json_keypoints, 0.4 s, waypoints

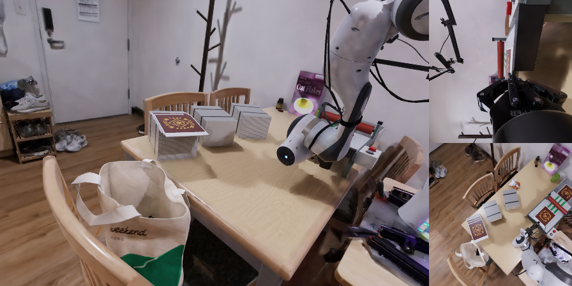R 385 -189 124, -4 -100 1, 0 -1 -100, 4. Camera 152 821 439, 58 -70 -42, -71 -68 15
{"arm": {"points": [389.1, -69.3, 123.0, 384.8, -189.2, 135.7, 384.8, -189.3, 111.9]}}

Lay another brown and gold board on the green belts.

{"arm": {"points": [390.3, -72.6, 123.6, 385.6, -192.5, 134.0, 385.8, -192.5, 114.0]}}
